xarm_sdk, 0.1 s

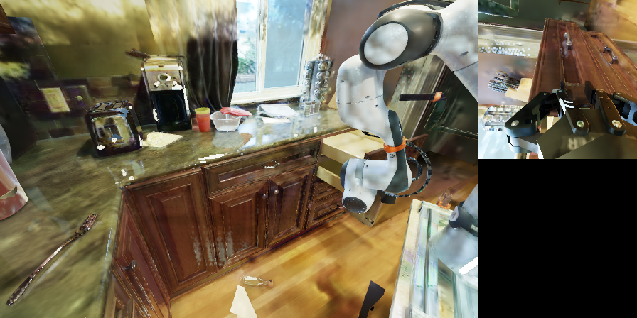R 262 -320 -115, 2 -100 -6, -12 6 -99, 36. Camera 205 602 336, 62 -62 -48, -72 -70 -3
arm.set_servo_cartesian([261.6, -320.2, -115.2, -93.6, -6.6, -178.3])
arm.set_gripper_position(349)

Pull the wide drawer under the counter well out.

arm.set_servo_cartesian([263.8, -285.4, -103.6, -93.2, -8.4, -180.5])
arm.set_gripper_position(343)
